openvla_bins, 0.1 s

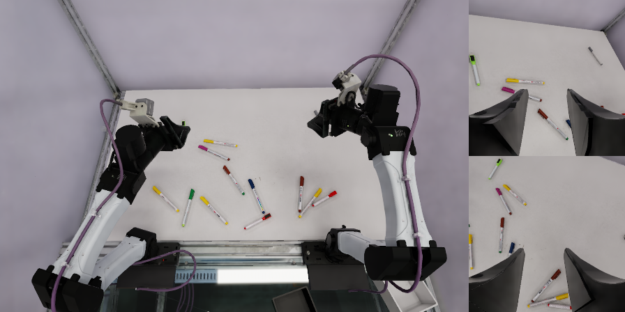R 240 -105 785, -53 -39 75, 83 -39 39, 47. L -164 -83 810, 39 -69 61, 86 3 -51, 47. Camera 960, -2 -50 -87

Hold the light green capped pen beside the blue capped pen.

121 132 137 127 124 105 120 124 126 151 122 117 125 107
